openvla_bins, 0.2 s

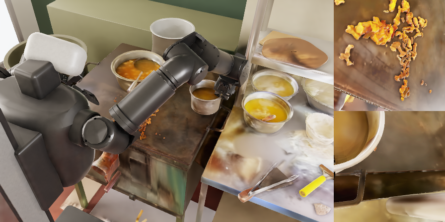R 249 -66 1394, 5 26 96, 87 46 -17, 8. L -305 8 1362, 69 51 51, 4 68 -73, 92. Camera 1006, 2 -74 -68

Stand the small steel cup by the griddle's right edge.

106 115 145 128 120 125 0 128 128 128 128 128 128 255
